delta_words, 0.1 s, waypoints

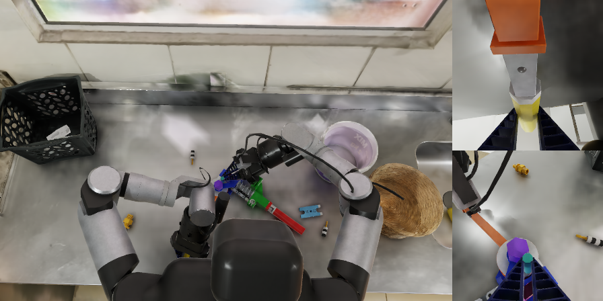R 10 1109 384, -82 50 -29, -36 -5 93, 11. L -114 1157 112, -21 86 -46, 91 1 -40, 24. Camera 1181, 1 92 40, 100 -1 0

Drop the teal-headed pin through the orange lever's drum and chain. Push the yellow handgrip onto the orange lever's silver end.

R left 6 down 1 near 20 tipnear 2 ccw 3 close 11 L right 9 down 2 away 16 tipaway 3 ccw 1 tipright 1 close 24
